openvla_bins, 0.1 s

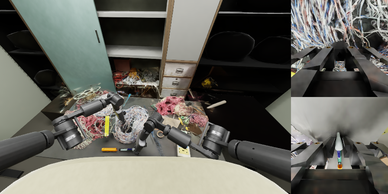R -74 386 730, -27 70 66, -2 68 -73, 17. L -203 229 887, 5 70 71, 67 51 -55, 0. Base. Camera 800, 0 -73 -68

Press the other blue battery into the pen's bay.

128 128 128 128 128 128 0 128 128 128 128 128 128 0 128 128 128
